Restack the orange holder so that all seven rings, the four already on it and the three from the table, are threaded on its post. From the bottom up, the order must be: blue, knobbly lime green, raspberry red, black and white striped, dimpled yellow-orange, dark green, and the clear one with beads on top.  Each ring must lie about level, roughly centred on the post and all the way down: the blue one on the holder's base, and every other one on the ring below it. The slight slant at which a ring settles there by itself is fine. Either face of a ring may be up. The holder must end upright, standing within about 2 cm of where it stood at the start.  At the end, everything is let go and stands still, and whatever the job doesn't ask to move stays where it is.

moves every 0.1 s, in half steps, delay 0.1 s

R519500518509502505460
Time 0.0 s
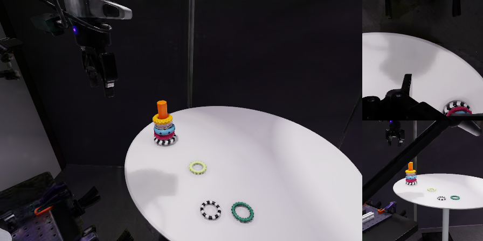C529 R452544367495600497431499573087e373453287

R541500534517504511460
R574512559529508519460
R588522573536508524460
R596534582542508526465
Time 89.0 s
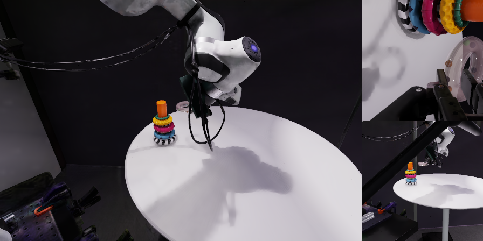C529 R509574420461572558460430560022e439473331

R417428523
R410454525498498499490
R412472525
R436496519
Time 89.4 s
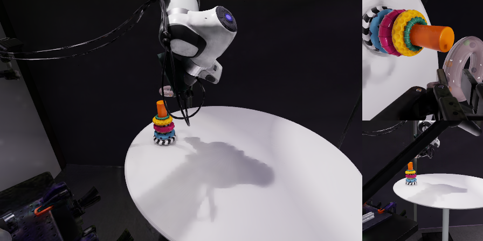C529 R491562425461572557460431560022e428464329

R457504512
R484502503
hold
hold
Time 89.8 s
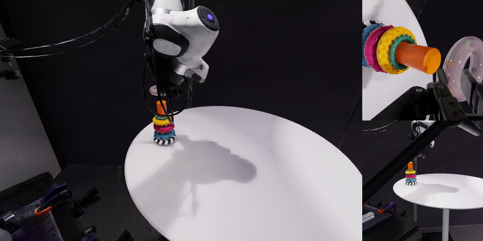C529 R486563427461572557460431560022e424461328

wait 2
R504522499
R504544499
R506558500
R504550501
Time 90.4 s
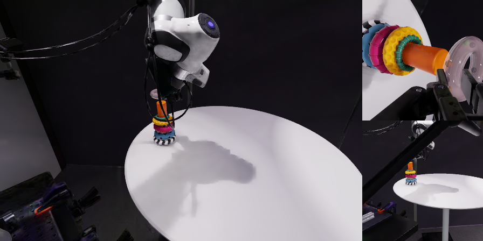C529 R486568426461572557460431560022e426463329

R504534501
R502532501
R503540499
R503546499
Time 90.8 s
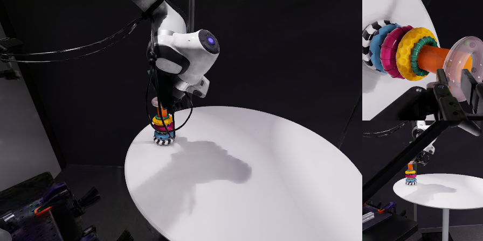C529 R487577426461572557460431560022e430466332

R503550499
R502548501
R501536503
R503526503
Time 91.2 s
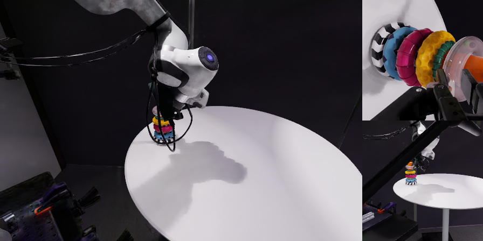C529 R487586426461572557460431560022e433469334

R504510501501500498514
R503502497501500498505
R501498498500500500505
hold
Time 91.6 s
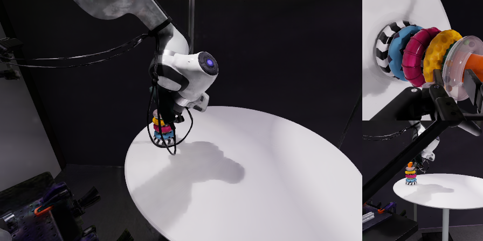C529 R488588426461573557459431560028e434470334

hold
hold
R507488488
R515474478
R525448460
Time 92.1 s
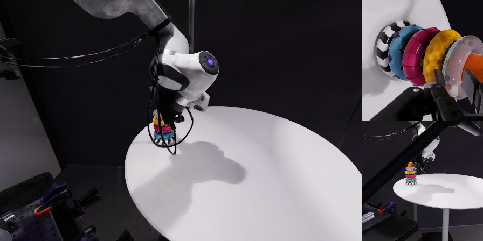C529 R489587425461572557459431560027e433469333

R528436453
R528434453
R526438458
R519456471
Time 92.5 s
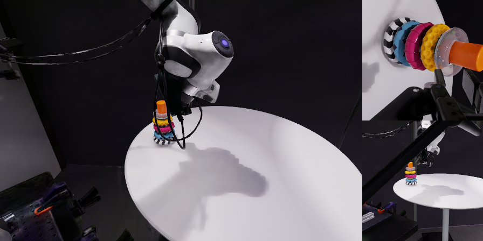C529 R495574415461572557459431560027e430465328

R511470481
R503490491
hold
hold
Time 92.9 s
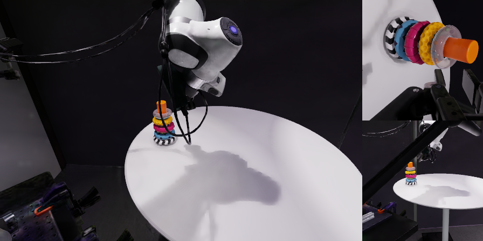C529 R497569412461572557459431560027e429463326

hold
hold
hold
hold
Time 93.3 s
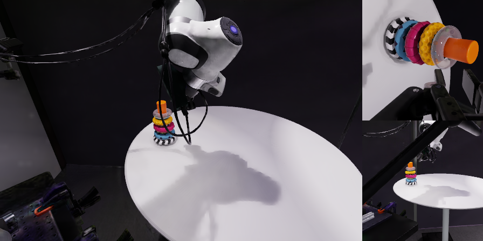C529 R497569412461572557459431560027e429463326

hold
hold
hold
hold
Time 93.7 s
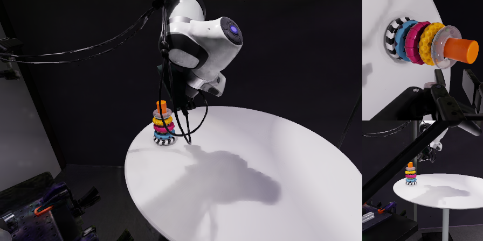C529 R497569412461572557459431560027e429463326

hold
hold
hold
hold
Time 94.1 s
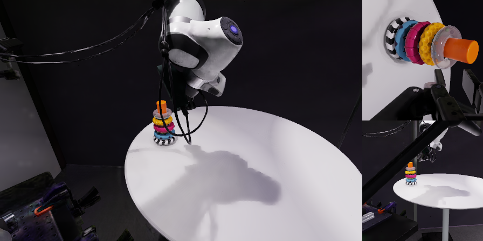C529 R497569412461572557459431560027e429463326

done
